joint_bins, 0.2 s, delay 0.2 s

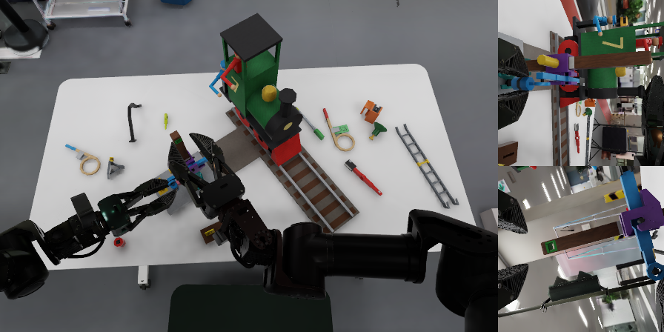R joints -52 -31 94 -112 128 22 49, 458 128 282, 82 57 4, -56 79 25, 39. L joints -79 63 -145 -88 63 -56 -5, 417 188 108, 55 -80 -24, -83 -56 -2, 17. Camera 161 -12 856, 39 1 -92, 0 -100 -1

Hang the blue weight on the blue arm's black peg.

128 128 128 128 128 128 128 109 129 127 128 130 130 127 127 0
